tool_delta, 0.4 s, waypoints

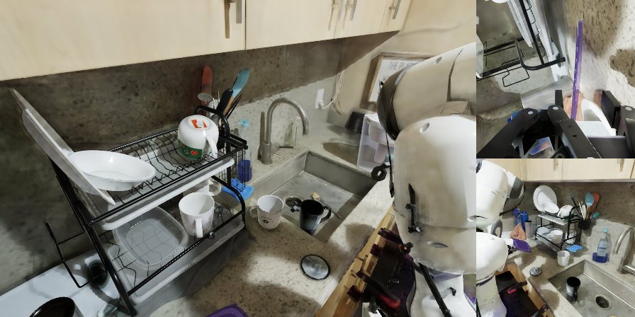R 83 567 193, -91 19 36, 5 93 -36, 45. Camera 638, -1 52 85, 100 1 0

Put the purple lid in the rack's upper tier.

R500503502502501500499
